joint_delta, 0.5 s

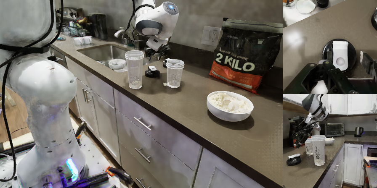R joints 15 12 -3 -121 57 146 86, 623 197 116, 29 54 -79, 88 -48 0, 53. Camera -46 -477 432, 56 66 -51, 76 -65 -1

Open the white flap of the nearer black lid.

R484538517517587515422501
